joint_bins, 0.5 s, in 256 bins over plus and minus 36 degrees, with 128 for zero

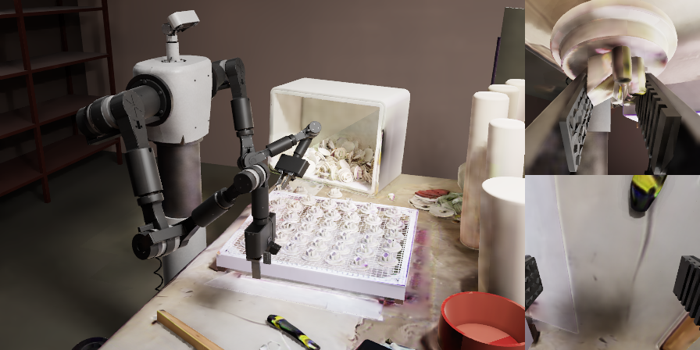R joints -68 75 100 -108 13 130 -7, 487 -431 148, 3 -1 -100, 0 -100 1, 80. L joints -105 -105 53 -107 -12 147 -48, 275 406 65, -28 -66 -70, 92 -39 0, 26. Camera 939 -1679 911, -32 88 -34, 94 34 0

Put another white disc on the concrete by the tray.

128 128 128 128 128 128 128 255 98 160 167 207 88 78 94 0
